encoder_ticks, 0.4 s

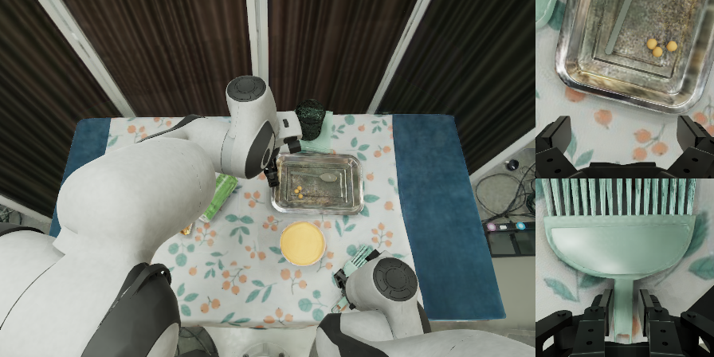R joints 18 4 -2 -167 0 170 9, 316 -160 26, -1 0 -100, -62 -78 1, 22. L joints -10 24 -4 -116 -8 142 16, 592 89 105, 2 -13 -99, -92 -38 3, 85. Camera 221 25 911, 39 7 -92, 17 -98 -1
2247,2091,2031,144,2051,3985,2156,22,1936,2319,2003,731,1952,3663,2225,85

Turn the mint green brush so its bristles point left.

2250,2112,2031,147,2055,4011,2160,0,1917,2207,2090,563,1977,3708,1980,85
